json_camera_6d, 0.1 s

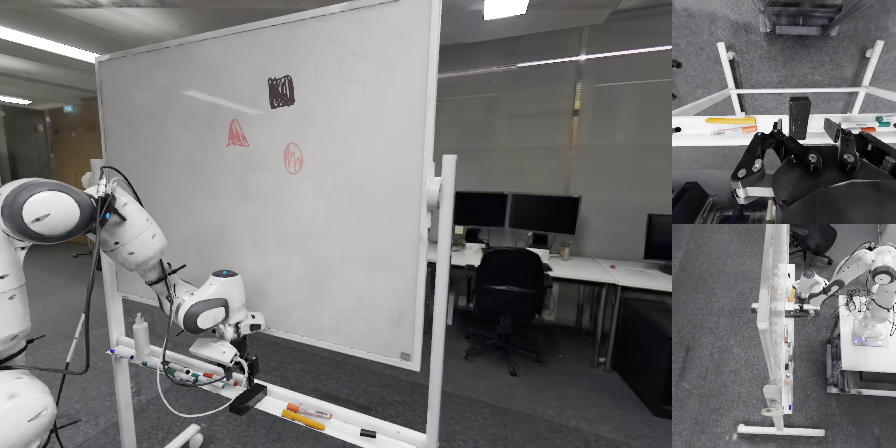R -281 458 957, 3 97 25, -91 -8 40, 73. Camera 705, 1 -99 -16
{"arm": {"position": [-0.281, 0.458, 0.957], "rotation": [-0.411, 0.238, -0.880, -0.911, -0.080, 0.404], "gripper": 0.073}}

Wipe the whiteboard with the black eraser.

{"arm": {"position": [-0.278, 0.501, 0.980], "rotation": [-0.418, 0.214, -0.883, -0.908, -0.074, 0.412], "gripper": 0.074}}
